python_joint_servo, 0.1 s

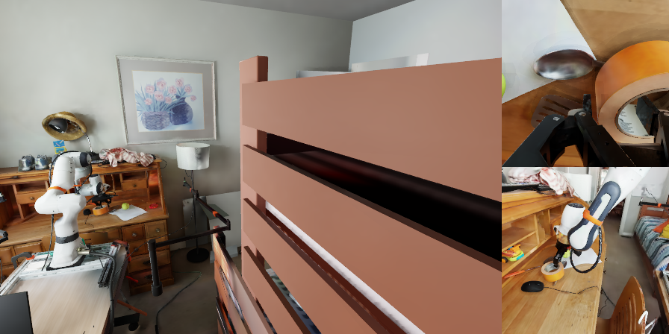R joints -1 35 -2 -116 -2 171 -9, 672 -41 61, 32 -4 -95, -13 99 -8, 50. Camera -1668 -699 1016, 92 -27 -28, -28 -96 0
arm.servo_j([-0.024, 0.617, -0.037, -2.025, -0.039, 2.984, -0.165])
arm.gripper.move(0.050)

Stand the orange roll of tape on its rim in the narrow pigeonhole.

arm.servo_j([-0.006, 0.660, -0.057, -1.984, -0.041, 2.994, -0.147])
